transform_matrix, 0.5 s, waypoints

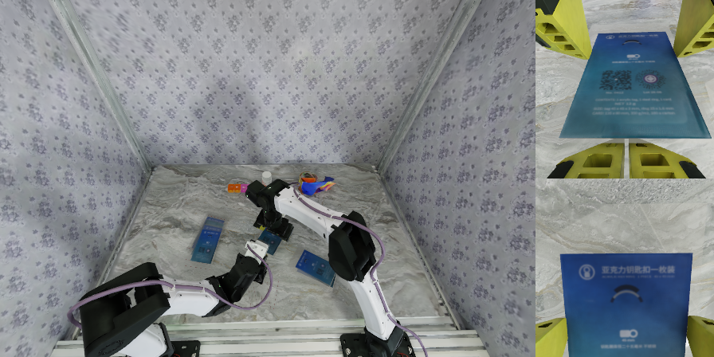R 338 -21 75, 7 -5 -100, -49 -87 1, 75. L 264 25 63, 78 -42 -46, -48 -88 -2, 0. Camera -76 25 811, 68 -3 -73, -3 -100 1
right matrix: 0.871 -0.487 0.071 0.338 -0.484 -0.873 -0.054 -0.021 0.088 0.013 -0.996 0.075; gripper: 0.075
left matrix: 0.398 -0.481 0.781 0.264 -0.237 -0.876 -0.419 0.025 0.886 -0.018 -0.463 0.063; gripper: 0.000

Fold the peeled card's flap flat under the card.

right matrix: 0.881 -0.468 0.074 0.350 -0.465 -0.884 -0.050 -0.028 0.089 0.010 -0.996 0.081; gripper: 0.065
left matrix: 0.415 -0.474 0.777 0.250 -0.235 -0.880 -0.412 0.039 0.879 -0.011 -0.476 0.066
